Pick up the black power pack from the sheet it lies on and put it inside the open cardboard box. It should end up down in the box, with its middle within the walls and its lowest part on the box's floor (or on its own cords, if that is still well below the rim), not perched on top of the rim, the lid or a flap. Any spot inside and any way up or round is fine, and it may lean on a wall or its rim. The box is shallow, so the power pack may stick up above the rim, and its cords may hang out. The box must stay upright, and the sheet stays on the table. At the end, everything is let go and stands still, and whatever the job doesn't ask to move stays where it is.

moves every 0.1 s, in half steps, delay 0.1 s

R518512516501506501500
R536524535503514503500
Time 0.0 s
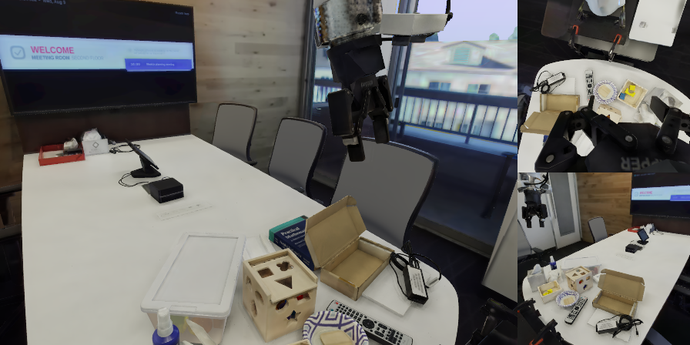C521 R548537362528595490435511425088e629446307

R553536552504520504500
R564542564507524504500
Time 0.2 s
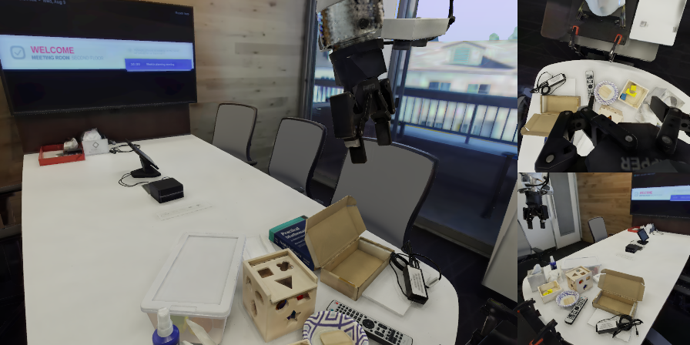C521 R550539364528595489432511427088e629446308

R566544564508526506500
R568546562510524504500
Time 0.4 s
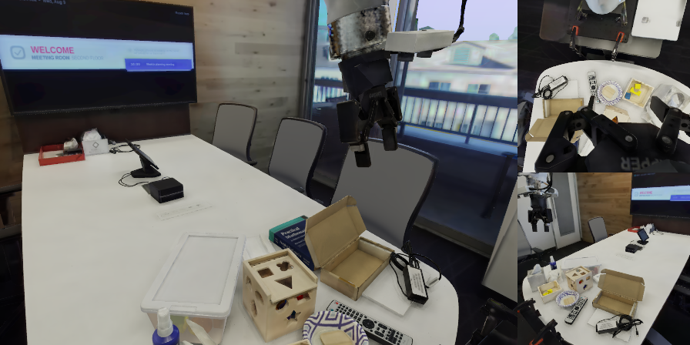C521 R555542369526596487428510431088e630446308

R566546561511524503500
R566548561511526503500
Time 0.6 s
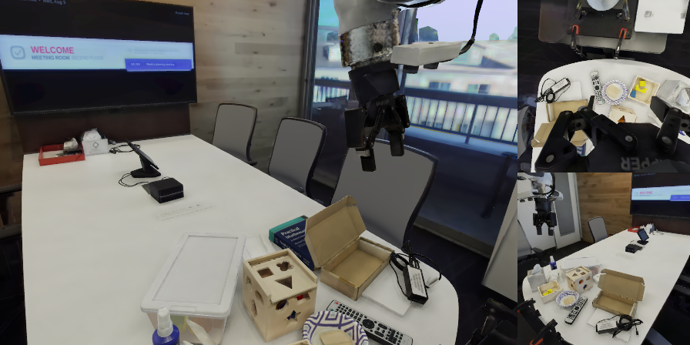C521 R559546373524596486424510436088e631446307

R551536545511520503500
R551538545511520503495
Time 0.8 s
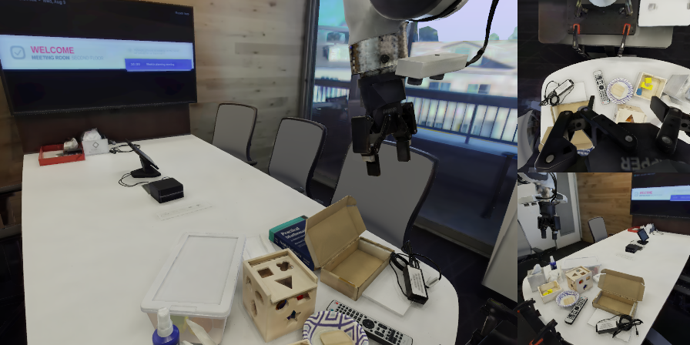C521 R564549378522597487420510441088e631446307

R553540549511520503495
R560546557511524503500
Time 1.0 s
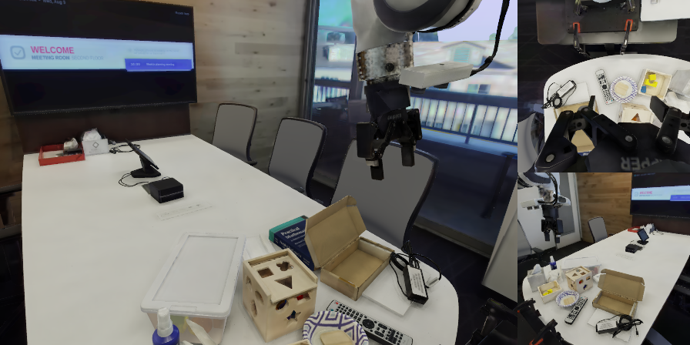C521 R567552380521597487417510445085e631446308

R550536546508518503500
R551540548507520502500
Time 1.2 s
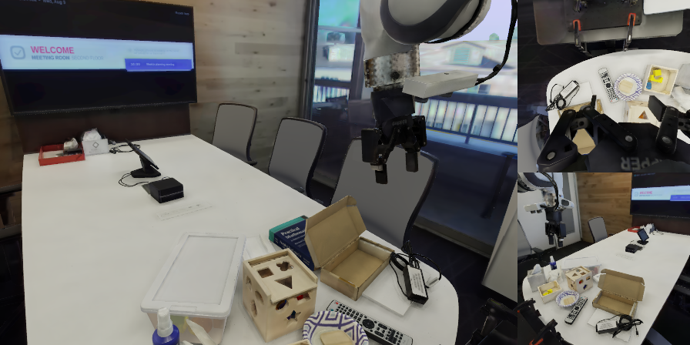C521 R571556384519597488414510450083e632446308

R551546551507520502500
R555556558510524502500
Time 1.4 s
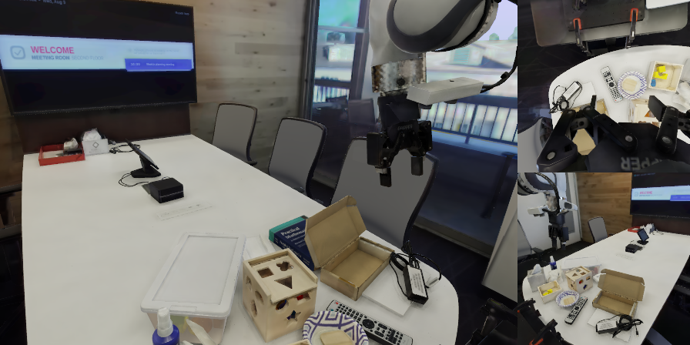C521 R574558387517598488412510454083e632446308

R546548548507518502500
R546552548506520500500
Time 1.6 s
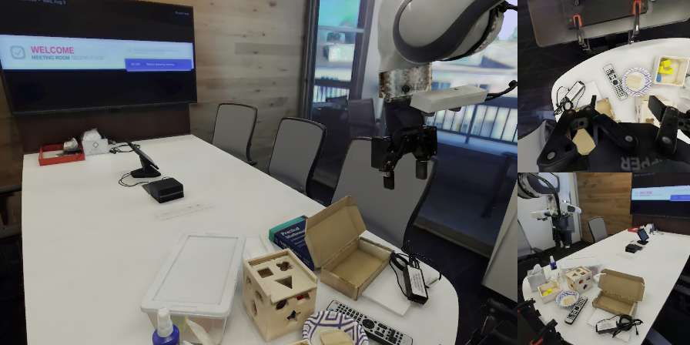C521 R578561390515598489409509459083e632445309

R547556552506520500500
R551564559508524500500
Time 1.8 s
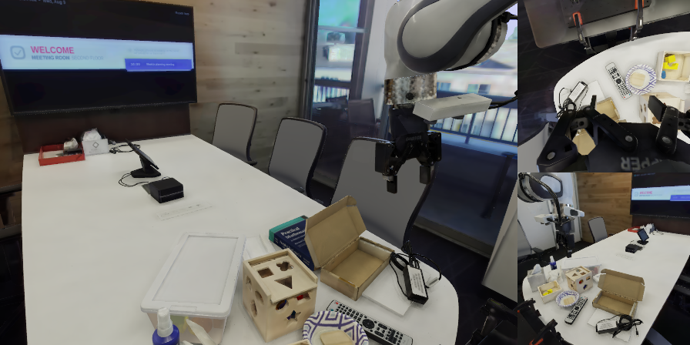C521 R581565393514598489407509463083e631445311

R543554548506518500500
R544558549506520500495
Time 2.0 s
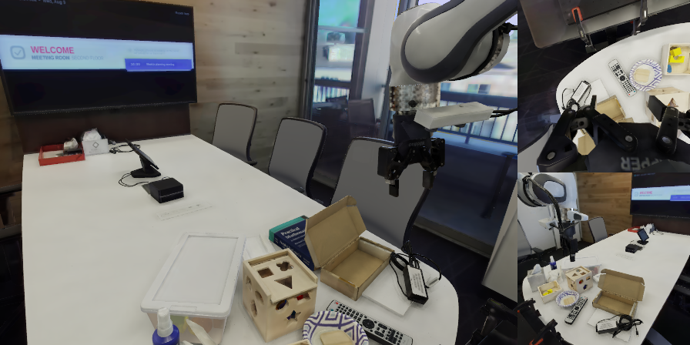C521 R585569397512599490405509469083e631445313

R545560551506520500495
R551566556507524502500
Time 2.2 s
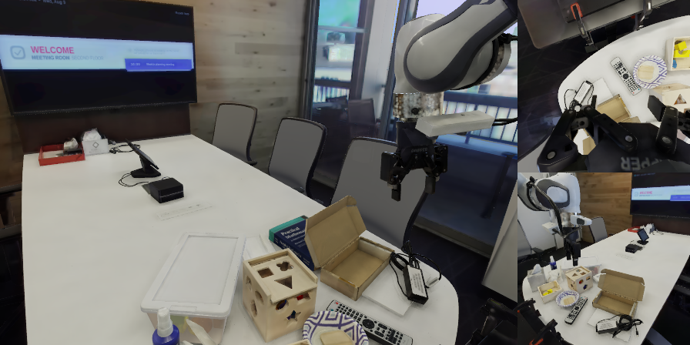C521 R588572399511599490404508473080e630446316

R543556548506518500500
R543560548506520500500
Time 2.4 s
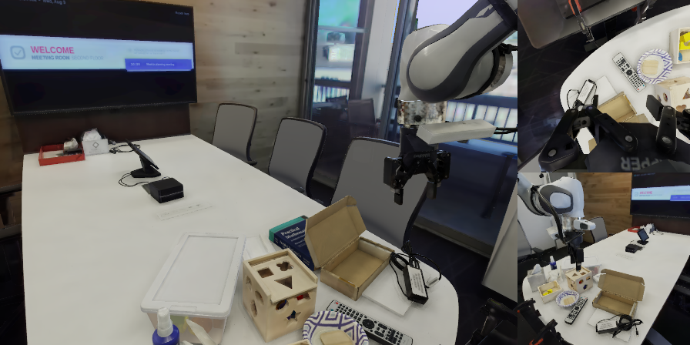C521 R591576403510599491403507479078e629446319

R544564549506520500500
R548572553506524500500
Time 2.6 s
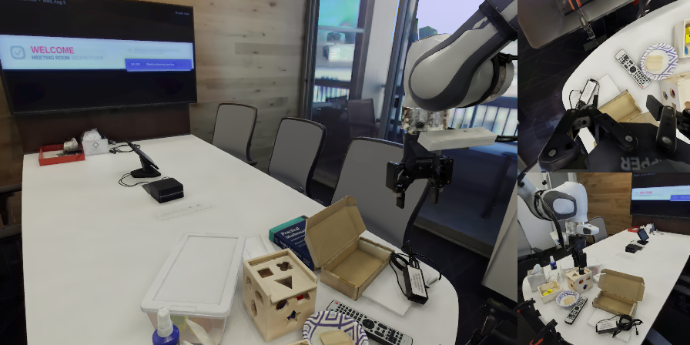C521 R594580406508599491402507483078e628446322

R541560543504518499500
R543566545504518499500
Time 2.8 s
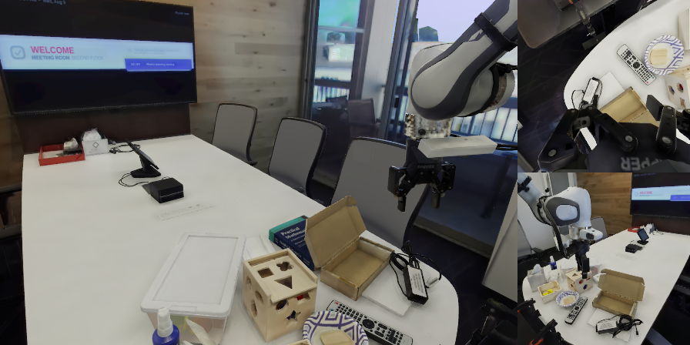C521 R597584409507599492401506489078e627447326

R541568549506520500500
R547576555507524502500
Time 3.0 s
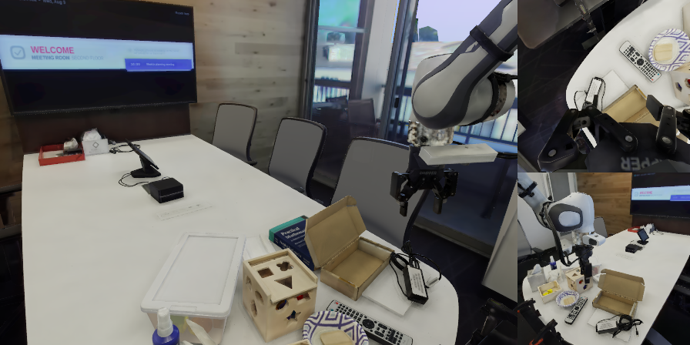C521 R600588411506600493400506493078e626448330

R539564546506520500500
R539568546504520502495
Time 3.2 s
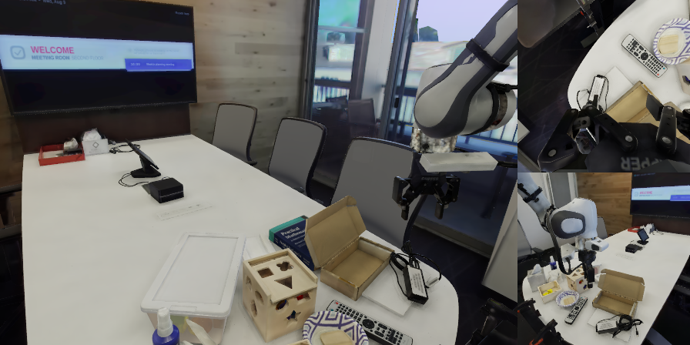C521 R603593414505600494400505498078e626449334

R534572550504522502495
R536580555506524503500
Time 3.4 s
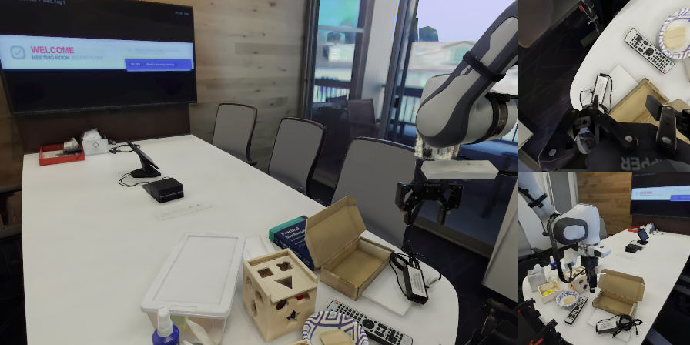C521 R606597416505600495400505503075e625450338

R529568547503520503500
R530574546503522503500
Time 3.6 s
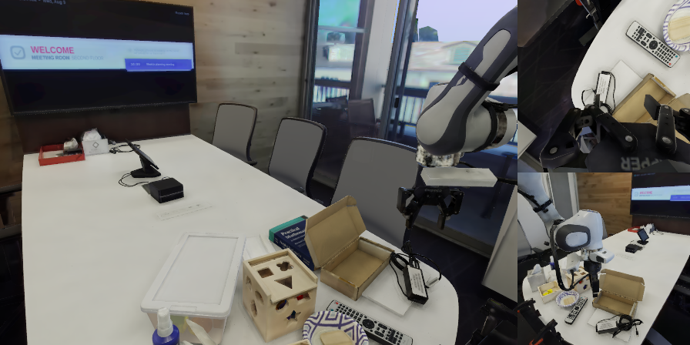C521 R609602418504600496400504508073e624452343

R529580547503522503500
R533588552506524503500
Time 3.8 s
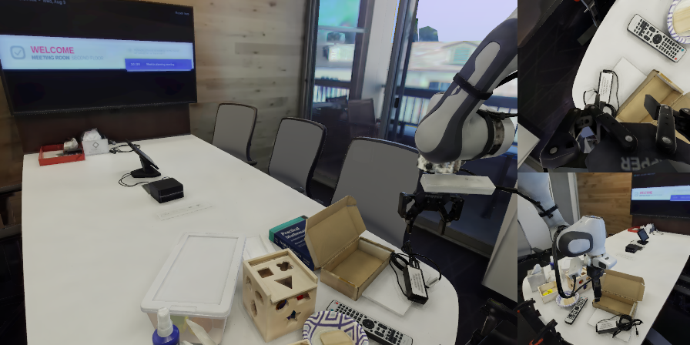C521 R611606421503600497401503513073e623454348

R527576543504520502500
R525582540504518502500
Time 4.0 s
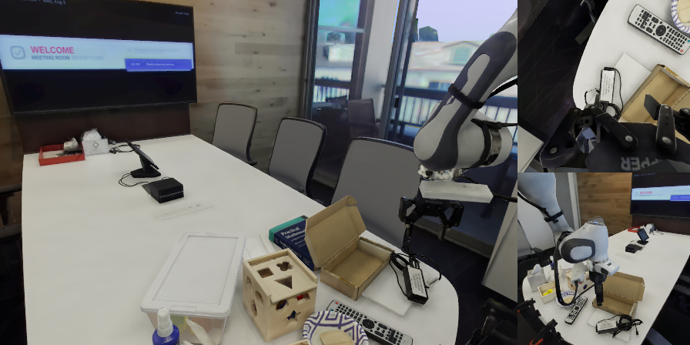C521 R613612423502600498402502518073e623457353

R522582537503516503500
R519580537503514503500
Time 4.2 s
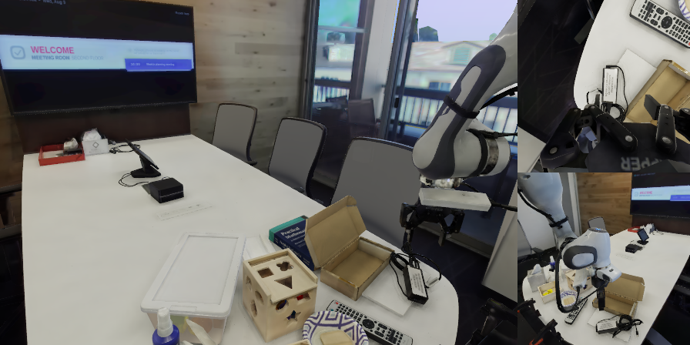C521 R615617425501600498403502522073e622460358

R516576534503512503500
R508556528503508503500
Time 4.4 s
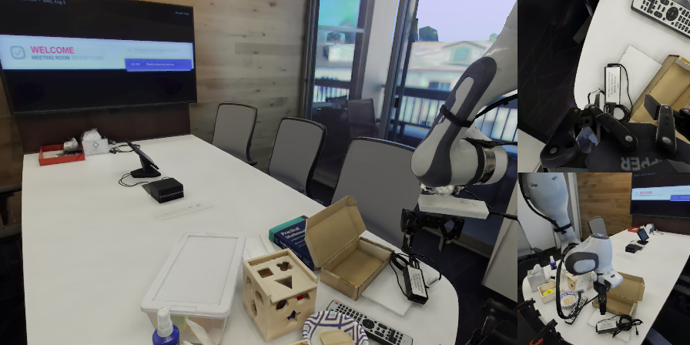C521 R617622426501600499403501526073e622463362

R504550524503504503500
R498542521
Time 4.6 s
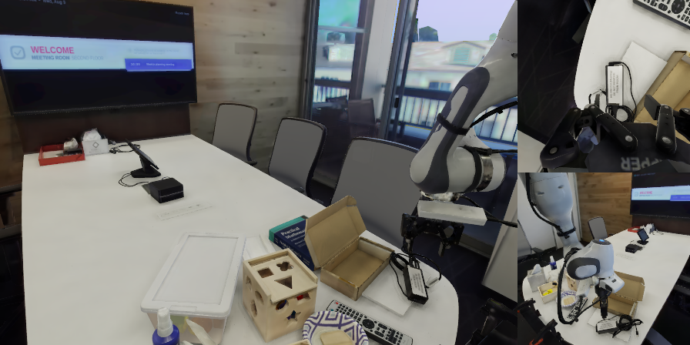C521 R618626427501600499404501528073e622466365

R498538518
R500536517
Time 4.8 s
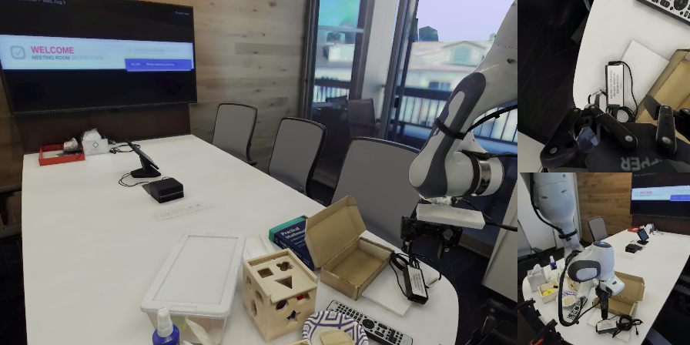C521 R618628427501600499404501528073e622468367

R500534517
R500532517
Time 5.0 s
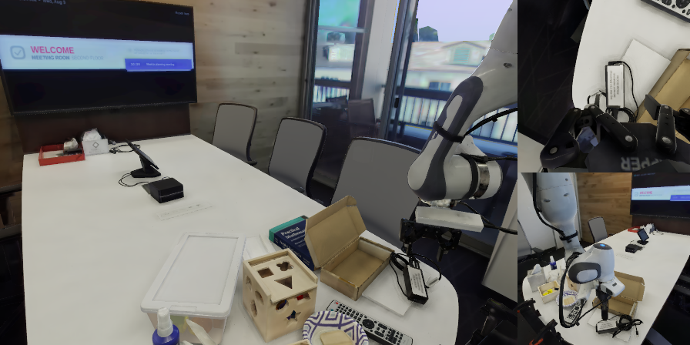C521 R618630428501600499404501529073e622469369

R500532517
R501532516
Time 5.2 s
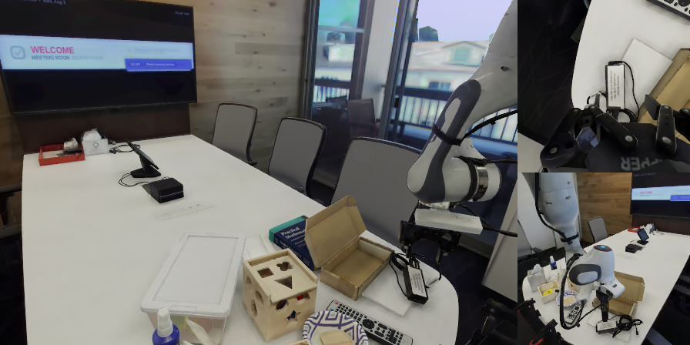C521 R618631428501600499404501529073e622470370

R501526516
R501520516
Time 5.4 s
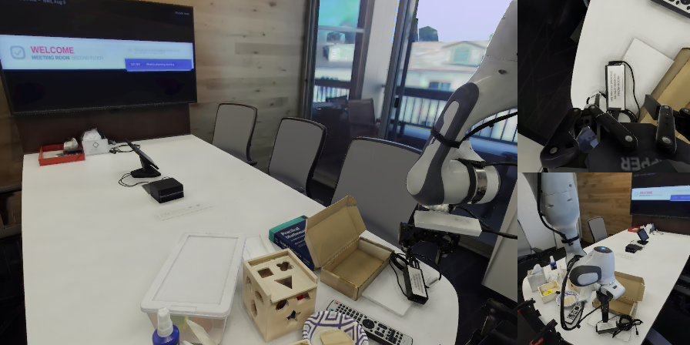C521 R618633428501600499404501529073e622471371

R500514514
R500512514
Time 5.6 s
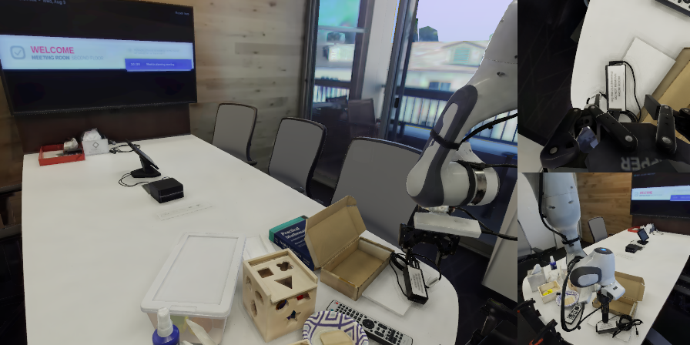C521 R618634428501600499404501529073e622472371

R498510513
R500510511
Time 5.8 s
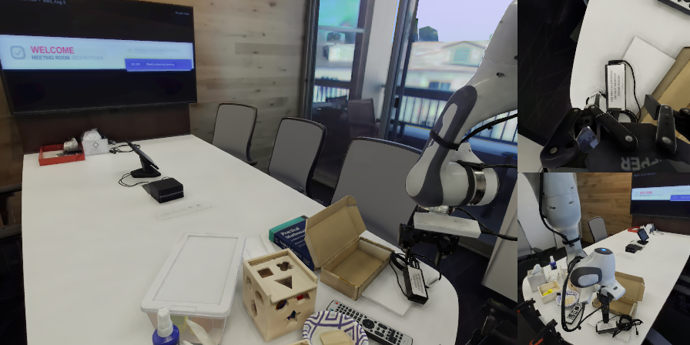C521 R618634429501600499404501529073e622472372

R501508507
R500504503
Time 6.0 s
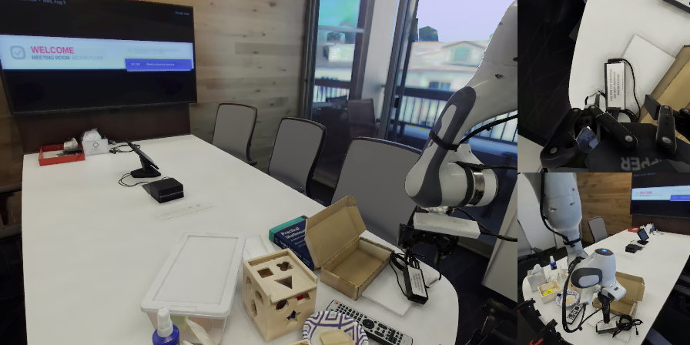C521 R618634430500600500404500528073e622473372

hold
hold
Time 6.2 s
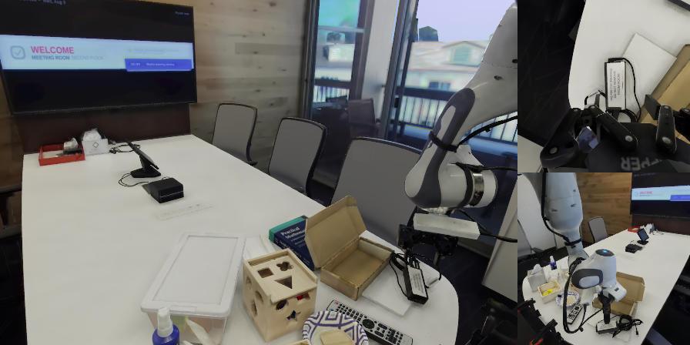C521 R619635430500600500404500528073e622473373

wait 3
R506512503
R510526507500498500500
R511548509500496500500
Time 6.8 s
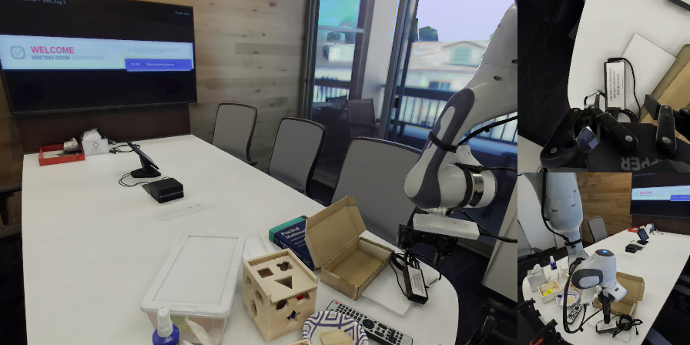C521 R618635430500600500404500528073e622474373

R511568509500494500500
R507580507500494500500
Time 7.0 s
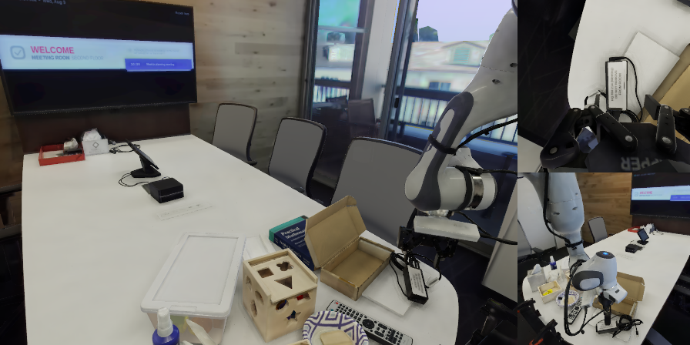C521 R619638430500600500404500527073e623476375

R504586507
R501578507
